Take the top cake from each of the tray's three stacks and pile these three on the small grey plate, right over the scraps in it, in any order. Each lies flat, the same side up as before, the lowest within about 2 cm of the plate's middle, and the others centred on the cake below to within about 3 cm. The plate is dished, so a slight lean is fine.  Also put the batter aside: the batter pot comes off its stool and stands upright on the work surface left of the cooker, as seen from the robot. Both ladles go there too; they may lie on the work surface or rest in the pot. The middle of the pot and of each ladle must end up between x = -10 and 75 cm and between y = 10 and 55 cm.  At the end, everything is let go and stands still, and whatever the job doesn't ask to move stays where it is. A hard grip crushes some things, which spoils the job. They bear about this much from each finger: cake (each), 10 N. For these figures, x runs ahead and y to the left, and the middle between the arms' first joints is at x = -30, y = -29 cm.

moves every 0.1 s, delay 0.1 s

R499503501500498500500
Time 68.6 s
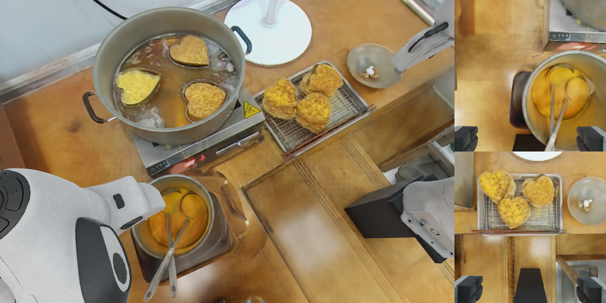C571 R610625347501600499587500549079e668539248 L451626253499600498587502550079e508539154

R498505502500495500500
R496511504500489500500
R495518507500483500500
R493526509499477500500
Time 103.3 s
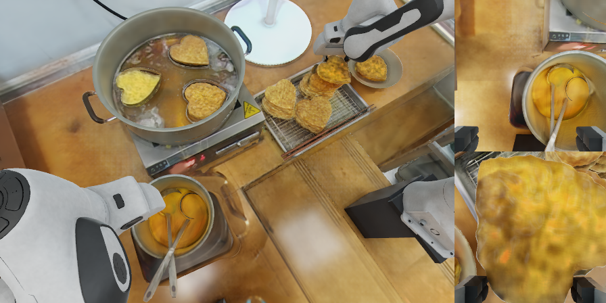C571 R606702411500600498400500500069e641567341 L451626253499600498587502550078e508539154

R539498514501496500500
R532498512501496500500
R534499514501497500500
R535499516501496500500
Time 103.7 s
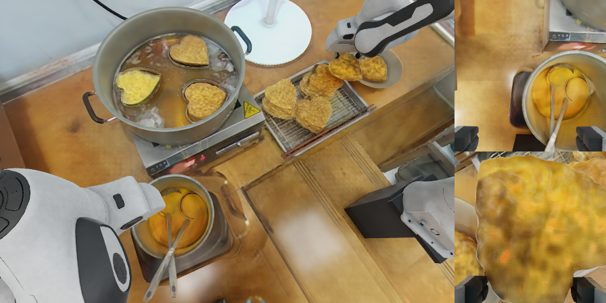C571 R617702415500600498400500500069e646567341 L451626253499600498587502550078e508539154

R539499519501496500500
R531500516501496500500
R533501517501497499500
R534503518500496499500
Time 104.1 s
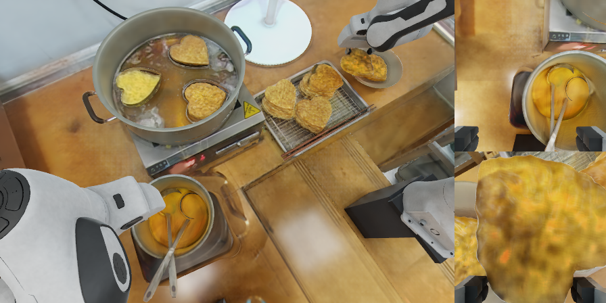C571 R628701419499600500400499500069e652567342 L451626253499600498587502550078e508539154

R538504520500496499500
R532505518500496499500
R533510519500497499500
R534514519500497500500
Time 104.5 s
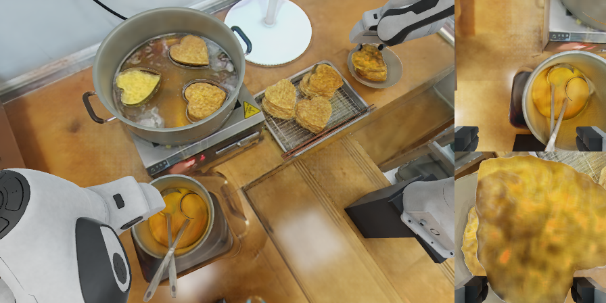C571 R639700423500600500400500500069e656568342 L451626253499600498587502550078e508539154

R530515518500496500500
R528523517500496499500
R522529515499496499500
R517531513499496499500
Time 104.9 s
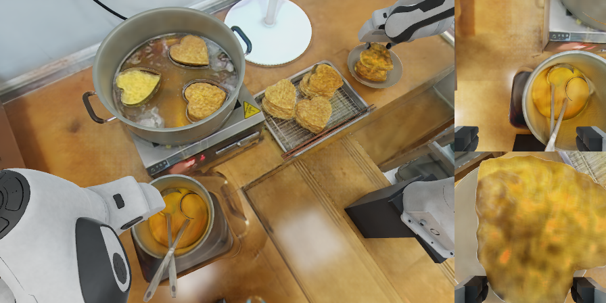C571 R648704426499600500400499500069e660572344 L451626253499600498587502550078e508539154

R513531512500496499500
R511528511500496499500
R510524511501497499500
R509520511501497498500
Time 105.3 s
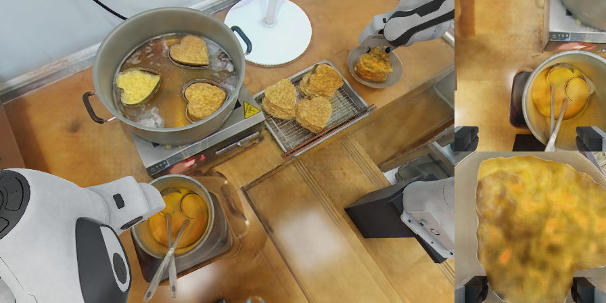C571 R650711427499600498400499500069e662577347 L451626253499600498587502550078e508539154

R508517510501496498500
R507514509502496498500
R506514508502496498500
R505514508502496498500
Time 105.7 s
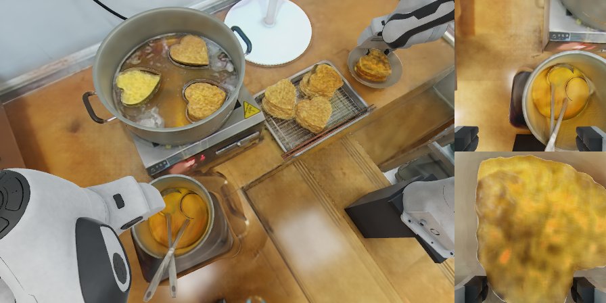C571 R651714428499600498400499500069e663580348 L451626253499600498587502550078e508539154

R505515508502496498500
R504514508502496499500
R504511507502496499508
R504509507502496498508
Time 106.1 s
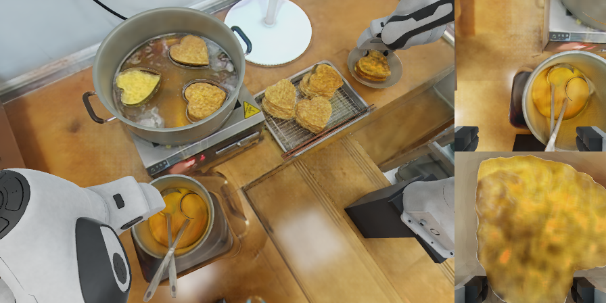C571 R652716428499600498400499499071e663582349 L451626253499600498587502550078e508539154

R504507507502497498506
R504507507502497498500
R504507506502497498500
R503507505502497499500
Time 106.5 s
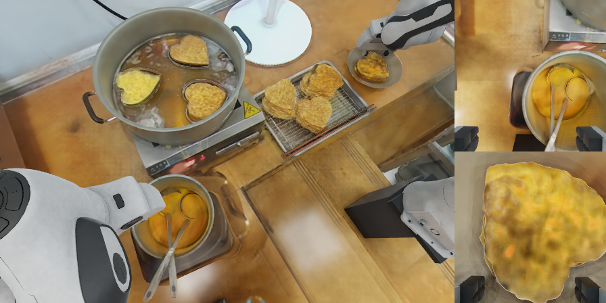C571 R652716429499600499400499499076e663583349 L451626253499600498587502550078e508539154

R501505504
R500503502
R500502501
hold
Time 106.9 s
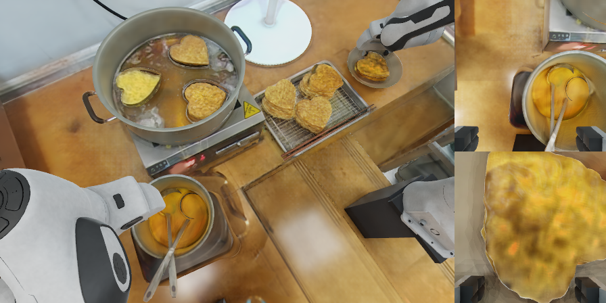C571 R653717430500600500400500496076e663584350 L451626253499600498587502550078e508539154

hold
hold
hold
hold
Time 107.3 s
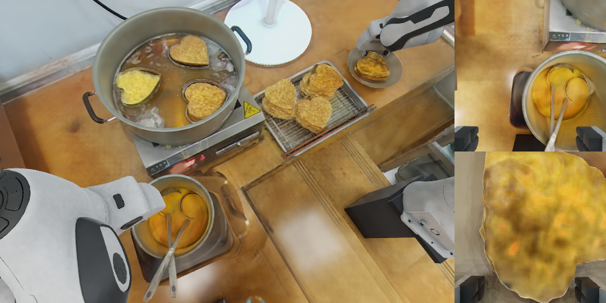C571 R652717430500600500400500496076e663584350 L451626253499600498587502550078e508539154

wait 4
R500497502
R500492505
R500478505
R500465504
R492447499499498500500
R484431494498496500500
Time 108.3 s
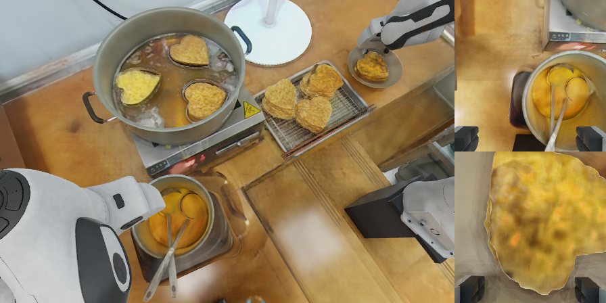C571 R653714433500600502400500496076e663582349 L451626253499600498587502550078e508539154

R469438486498492500500
R459451477497489500500
R454467471497488500500
R453479468497487500500
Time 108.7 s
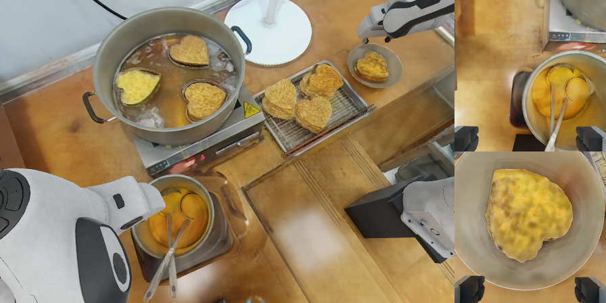C571 R643702432500600502401500488076e660575346 L451626253499600498587502550078e508539154

R453484469497486499500
R454485472498486499500
R454484474499486499500
R454483475500486500500
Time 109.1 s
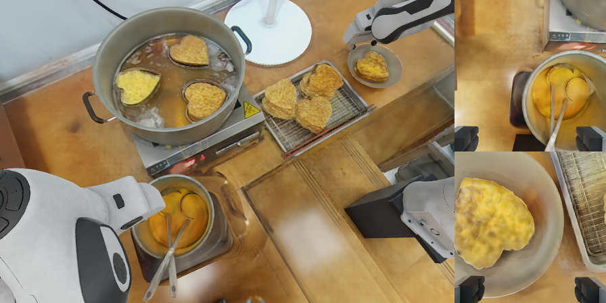C571 R628703426500600500403500475076e655573345 L451626253499600498587502550078e508539154

R455483476500486500500
R455483476500486500500
R456483476500485499500
R456483477500485499500
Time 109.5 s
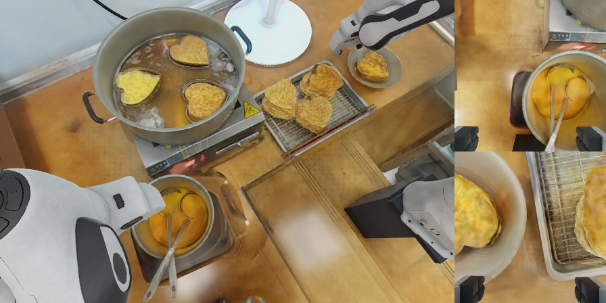C571 R614703421500600500407500462076e650572345 L451626253499600498587502550078e508539154

R455484477500485499500
R456484477500486500500
R460485478500487500500
R472485482500490499500
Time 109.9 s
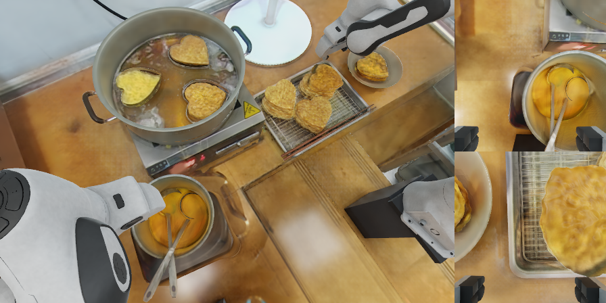C571 R600702416499600500413499450076e645572344 L451626253499600498587502550078e508539154

R478489484500492499500
R482493486500494499500
R484495487499495499500
R484496488499496499500
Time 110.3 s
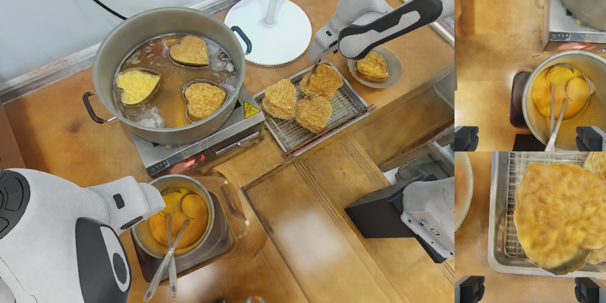C571 R593702414500600500417500445076e642572344 L451626253499600498587502550078e508539154

R486497490499497500500
R490495492
R491496495
R492496496
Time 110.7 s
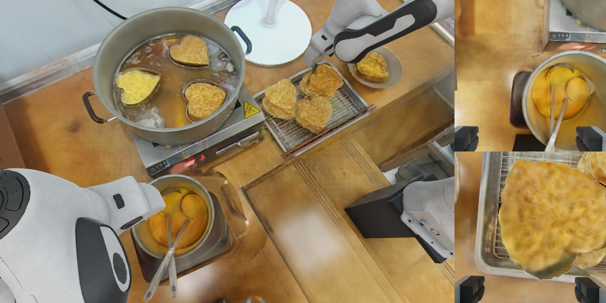C571 R591704411500600499418500443076e641573344 L451626253499600498587502550078e508539154

R491497497
R490498497
R490497497
R492495498
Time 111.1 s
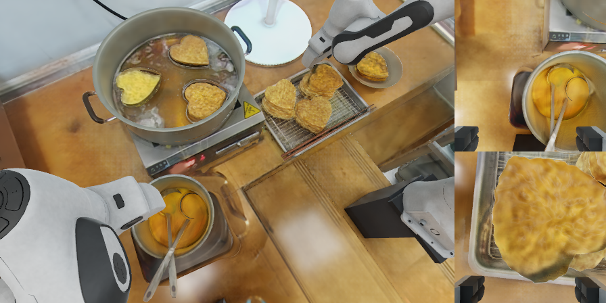C571 R589706411500600499419499442076e640574345 L451626253499600498587502550078e508539154

R494493499
R496492500
R497491500
R497492499
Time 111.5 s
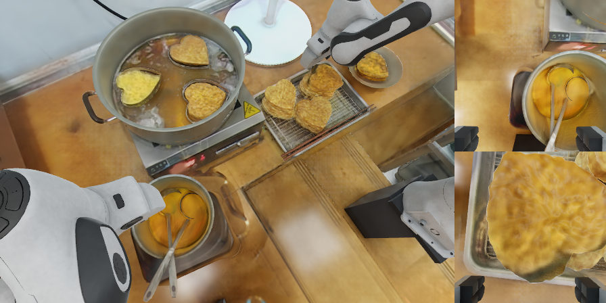C571 R588706411500600499419499442076e640574345 L451626253499600498587502550078e508539154

R497493498
R499493497
R501494497
R502496497
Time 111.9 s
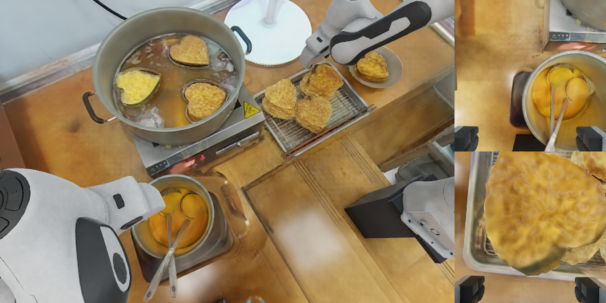C571 R587705411499600500418499442076e639574345 L451626253499600498587502550078e508539154

R503498496
R503499496
R503500496
R502500498
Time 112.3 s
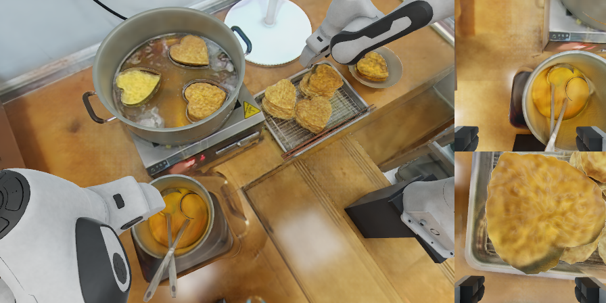C571 R587704410500600500418500442076e639573344 L451626253499600498587502550078e508539154

hold
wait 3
R501505499500499500500
R500510498
R500515498
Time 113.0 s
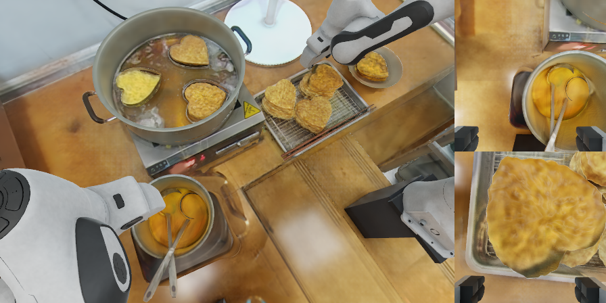C571 R588704410500600499418500442076e640573344 L451626253499600498587502550078e508539154

R500519499
R500519501
R499519501
R498517502
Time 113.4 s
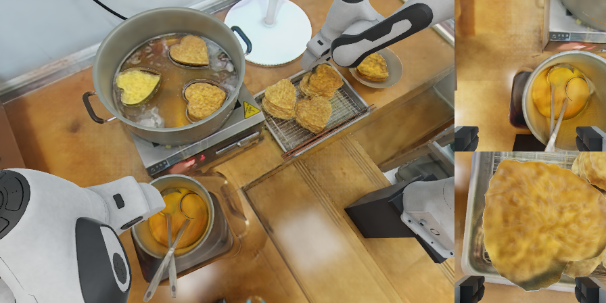C571 R589707408501600498419500442076e640574345 L451626253499600498587502550078e508539154

R499514501
R500512500
R501510499
R501509498
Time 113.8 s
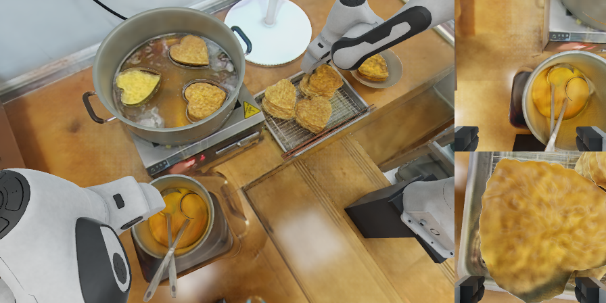C571 R590709407502600498419500442076e640575345 L451626253499600498587502550078e508539154

R500507499
R499506500
R499506501
R499506501
